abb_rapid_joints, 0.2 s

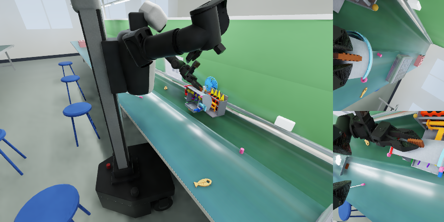R joints -118 -54 92 -124 120 -35 -59, 335 -21 423, -16 57 -81, -89 -44 -14, 45. L joints 96 127 62 -97 92 -5 -33, 445 14 203, 12 -95 -29, -86 -24 44, 22. Camera -78 -940 647, 23 83 -51, 96 -27 0
T_ROB_R: MoveAbsJ [-118.3,-53.7,92.1,-124.5,120.3,-35.2,-59.3], vmax, fine, tool0;
T_ROB_R: g_MoveTo 45.0;
T_ROB_L: MoveAbsJ [95.5,127.1,61.7,-97.3,92.3,-5.2,-33.2], vmax, fine, tool0;
T_ROB_L: g_MoveTo 22.0;

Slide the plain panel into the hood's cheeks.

T_ROB_L: MoveAbsJ [95.4,129.2,62.3,-93.4,97.6,-0.9,-36.4], vmax, fine, tool0;
T_ROB_L: g_MoveTo 22.3;
